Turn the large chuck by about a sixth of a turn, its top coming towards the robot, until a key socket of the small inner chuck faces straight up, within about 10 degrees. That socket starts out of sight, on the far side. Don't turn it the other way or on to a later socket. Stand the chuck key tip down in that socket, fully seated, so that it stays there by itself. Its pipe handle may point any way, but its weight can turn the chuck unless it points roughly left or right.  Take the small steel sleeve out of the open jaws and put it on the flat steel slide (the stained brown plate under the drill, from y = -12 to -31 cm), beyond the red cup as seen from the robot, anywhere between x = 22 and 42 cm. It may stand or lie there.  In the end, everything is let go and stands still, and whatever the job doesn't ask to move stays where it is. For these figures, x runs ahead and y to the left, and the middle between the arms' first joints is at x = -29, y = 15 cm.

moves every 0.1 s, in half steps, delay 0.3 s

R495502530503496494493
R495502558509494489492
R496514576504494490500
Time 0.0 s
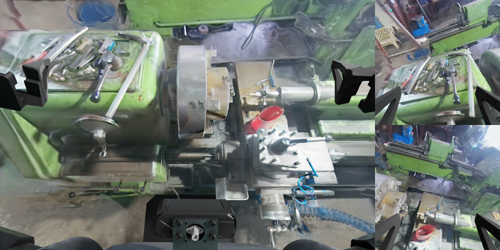C566 R581562314502534594596473508099e643575241 L426561316498534594595530491099e364575243

R493522579502492490492
R495522578503494489492
R495526575502494487500
R489532575502492487493
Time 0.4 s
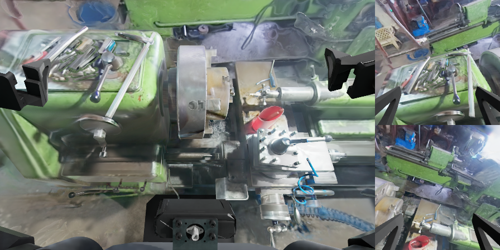C566 R579561324499527596593464511090e642576245 L426561316498534594595530491099e364575243

R491538573502492487493
R489544572499492487500
R489548566499490487493
R488550565499488487493
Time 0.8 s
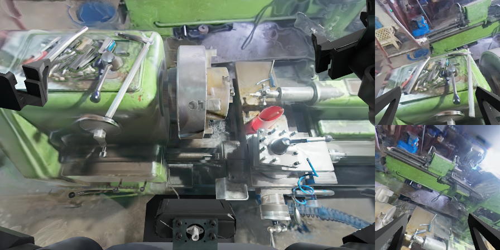C566 R576564338495522597588454515078e640577252 L426561316498534594595530491099e364575243

R491554562499492487500
R488558559499490487493
R481564555497486486493
R487566552495490486500
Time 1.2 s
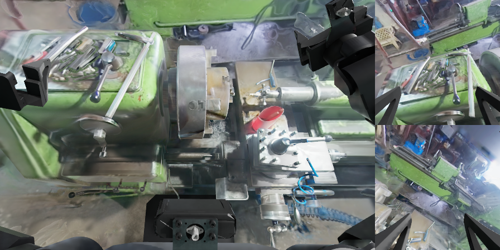C566 R572572350488520597581445521069e639579258 L426561316498534594595530491099e364575243

R485568548495488486494
R484570544496486487493
R488574542494488489500
R487576538493488487494
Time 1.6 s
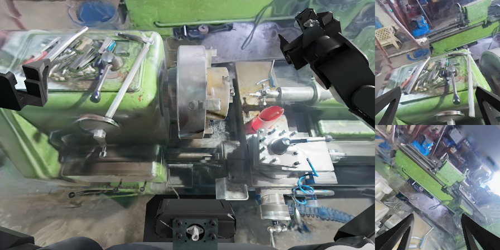C566 R568582359479521596572437529061e636582263 L426561316498534594595530491099e364575243

R485578534493486487494
R486578531493486487500
R491582528492488489494
R490582524492486489494
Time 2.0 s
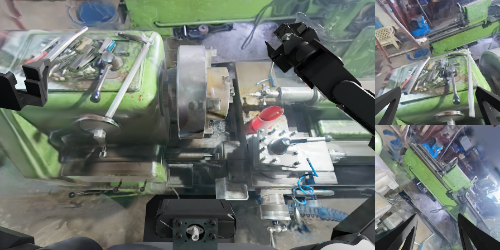C566 R563594366470524592562431538052e634584268 L426561316498534594595530491099e364575243

R491582520490486487500
R491584517489486489495
R491584514490484490495
R493586513489486489500
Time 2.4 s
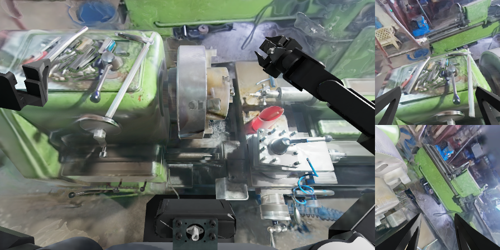C566 R560608370461530587550428547044e632586272 L426561316498534594595530491099e364575243

R499588507489488489500
R496584504489486489500
R499586501486486489500
R500584500487486490500
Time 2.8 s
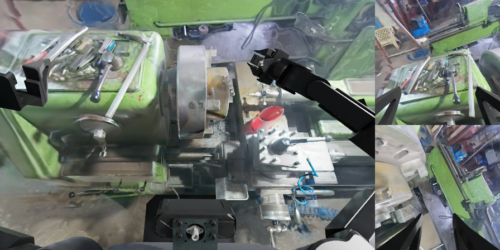C566 R557622371453537580539427557039e630588275 L426561316498534594595530491099e364575243

R503586497487486490500
R504588493485486490500
R506586489485486490500
R509582489486486489500
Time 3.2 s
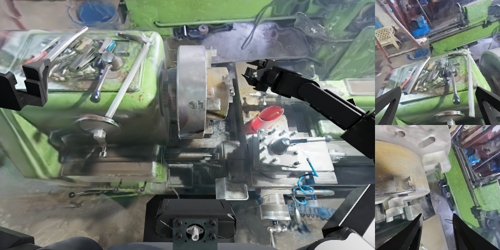C566 R555636370447546571526429565039e627590279 L426561316498534594595530491099e364575243

R510578487485488490500
R509556492489494494500
R507546493492496494500
R507544490490494493500
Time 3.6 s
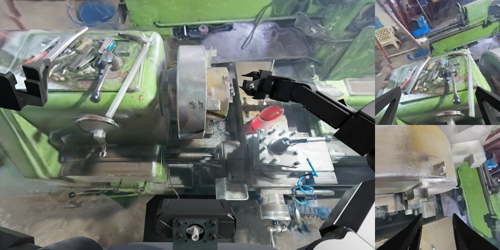C566 R555651368442555560513434574039e625592282 L426561316498534594595530491099e364575243

R504544490490494493500
R504538493494494494500
R503532494496496496500
R504532493493498496500
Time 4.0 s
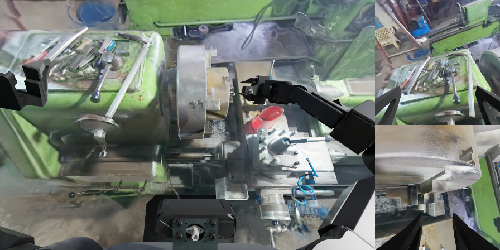C566 R557658366441561554507438578039e623593283 L426561316498534594595530491099e364575243

R503530492493496496500
R503526494494496497500
R504526496494498497500
R504526496496498496500
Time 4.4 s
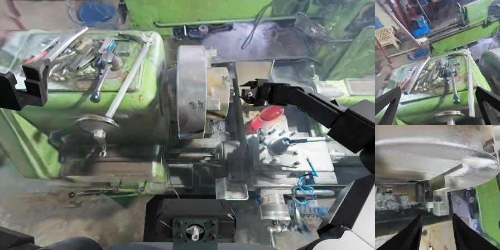C566 R557663365441563550504440580039e622594285 L426561316498534594595530491099e364575243

R501520496
R500516497
R500512497
R500512497
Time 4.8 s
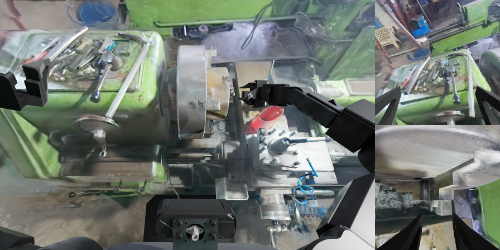C566 R557665364441565548501441581039e621594285 L426561316498534594595530491099e364575243

R500512497
R500512497
R500510497
R501506499
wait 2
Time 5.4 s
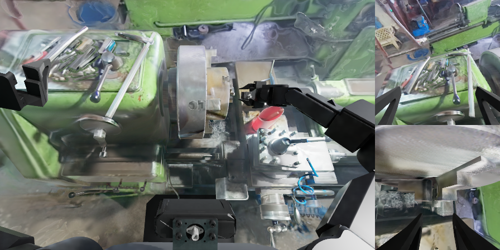C566 R557666364441566547501442582039e621595286 L426561316498534594595530491099e364575243

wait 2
R490514510500500500494
R483528520500500500494
R481534521500500500495
R488530520
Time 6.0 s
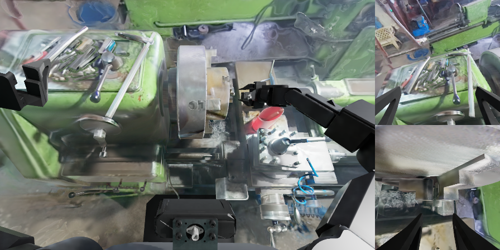C566 R557667364441566547501442582038e620595286 L426561316498534594595530491099e364575243

R500520517
R501514516
R501510510
R500510511
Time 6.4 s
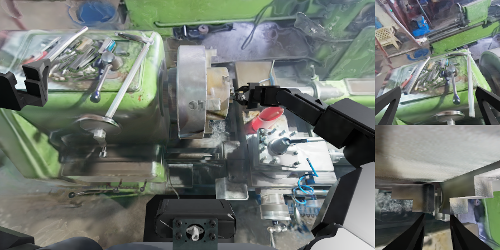C566 R554673367441566546500443582032e616598290 L426561316498534594595530491099e364575243

R501506507
R501502504
hold
hold
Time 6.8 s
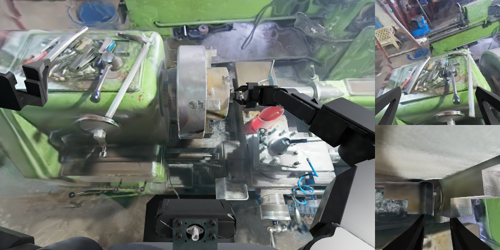C566 R553675369441566547500443582032e614600292 L426561316498534594595530491099e364575243

hold
R503498500500500500468
R503498500500500500468
R503498500500500500483
R501500499500500500487
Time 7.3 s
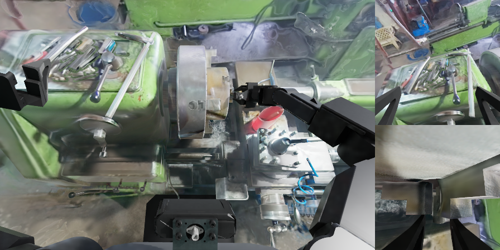C566 R553675369441566547500442582024e614600292 L426561316498534594595530491099e364575243

R501500499500500500487
R501500499500500500487
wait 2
R508500500
R518500499
R523500500
R528500500
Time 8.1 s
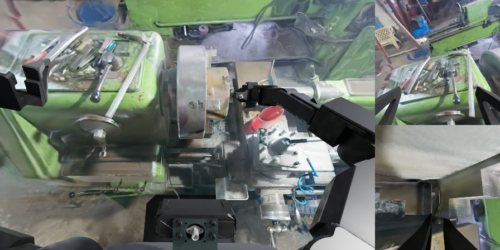C566 R553675370441566547501442581014e614600292 L426561316498534594595530491099e364575243

R534500500
R534500500
R535502499
R535502499
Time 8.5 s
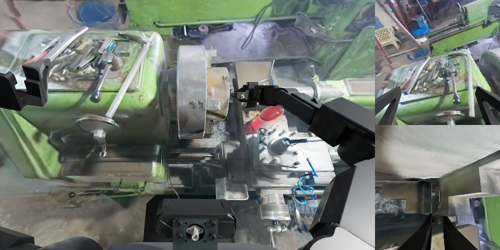C566 R554675369439565546500442581014e614600292 L426561316498534594595530491099e364575243

R535502499
R531502500
R527504499
R520502500
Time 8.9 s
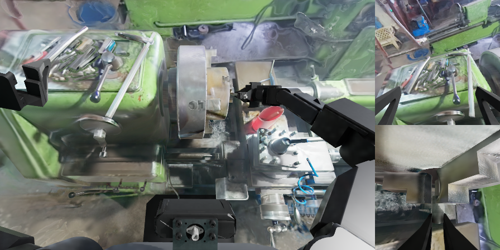C566 R556675369439564546500442581014e615600291 L426561316498534594595530491099e364575243

R517502500
R516502499
R517502500
R516502499
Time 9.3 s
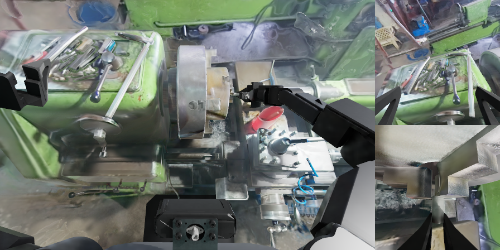C566 R558675369440565547500442581014e615599291 L426561316498534594595530491099e364575243

R508496503
R500492506
R497492506
R497492506
R499494504
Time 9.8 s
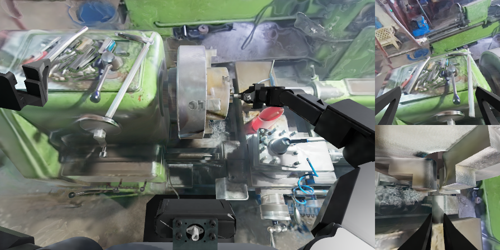C566 R560676368441566546500443582014e616599290 L426561316498534594595530491099e364575243

R499494504
R499494504
R499494504
R497494503
R497496503
R499496501
R499498501
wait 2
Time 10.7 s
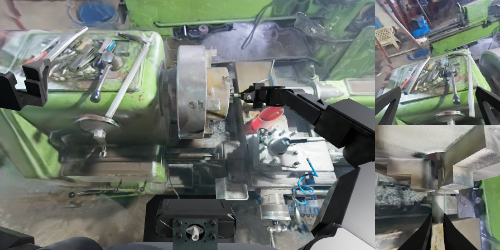C566 R560676369441566546500443582014e616599290 L426561316498534594595530491099e364575242

hold
R500486492 L506502511511506511500
R500472483 L512502521520512523500
R505448473499500501490 L504520521512510521500
R503434463 L500516520511508517500
R500428463501498504490 L497514517511504517500
R522444468499506507490 L503514517511506517500
R544466471494512508490 L504518518510508518500
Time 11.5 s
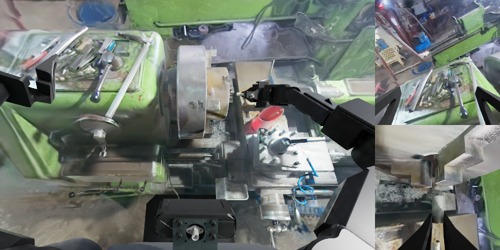C566 R563670367443567547501443582014e620595287 L430560320504520598589544488099e364576241

R561480474493514507490 L497514520511506517500
R570484480493516507490 L494514523508504517500
R567488485493518507490 L493514524508504517500
R568492489493520507490 L494512525508506517500
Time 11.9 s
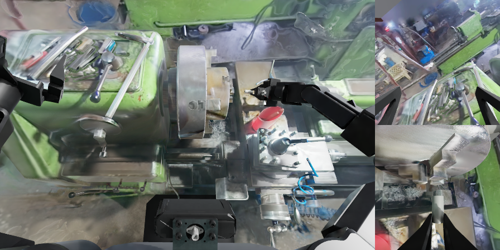C566 R570660362443566550509445583014e627590279 L433560322510508599581557487099e363576239

R574494490493520507490 L491516525505506517494
R584498491493520507490 L491512525505506517494
R588500490493522507490 L491512525507506518500
R585508487491524506490 L493512527507508518500
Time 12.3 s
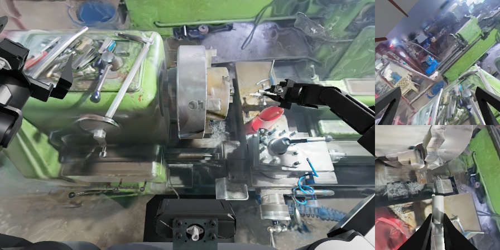C566 R582657359445565553522450584014e632588272 L435561325517501598572569487098e363576238

R581518480490524507490 L490514527507506518500
R577526475490522507490 L488512528505504517500
R570546465490522507490 L493516527503506517500
R561556460489522508490 L494512528505508520500
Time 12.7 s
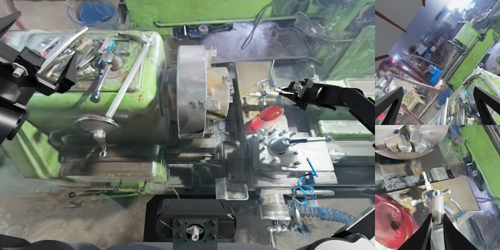C566 R597655359449564558537455581014e635586266 L437561329527496596560579487093e363576237

R554566453487520507490 L495514527504510518500
R541574468490518507490 L495512530503510517495
R529586481491514506490 L495510530503510520495
R519594487490512504490 L498506530504510518500
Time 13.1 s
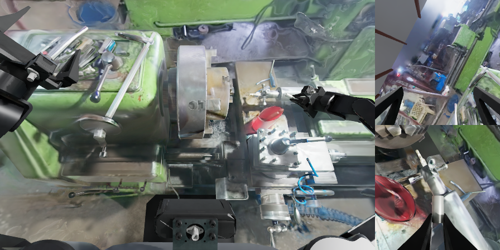C566 R609661354454564562551462577014e637587262 L439563332536495593546588487093e363576237

R503598497489510506490 L503506528503510517500
R490598507489506506490 L504502527504510518500
R494598508490506504490 L504500527504512518500
R500596506490508504490 L504502530503512520500
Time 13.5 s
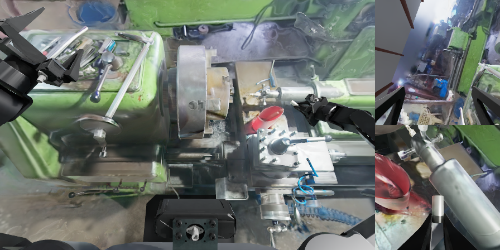C566 R617673352459563566562466571014e636592262 L439566336545499589531594485088e363576239

R504592501489510506490 L502500531503510520500
R503582500490508504490 L504500527501510516500
R499560496492504500490 L500496520500506508500
R499552493491504503490 L501502521498508513494
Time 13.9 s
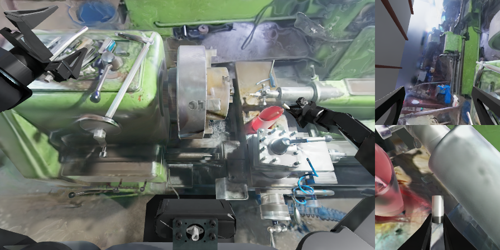C566 R616687356459563566567471568014e631601271 L442568340554506584514598485088e364576243

R496548493493504504490 L505504523500512517494
R496554493491502503490 L507500527500510514500
R489544491491500503490 L501498521501504510500
R493536493494502500490 L501498518500504508500
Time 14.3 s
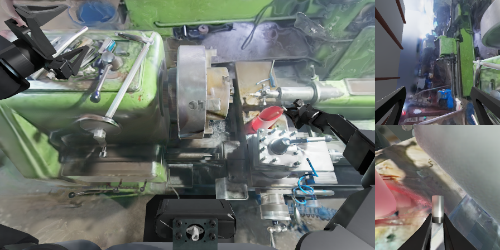C566 R618694358461563567571474566014e626607275 L443569343560513579501599483084e365576247

R493532490 L503504517497508511500
R492536486493500501490 L505500520498508510500
R487536490493500501490 L504500521500506511500
R486534491493500501490 L504502518500506511500
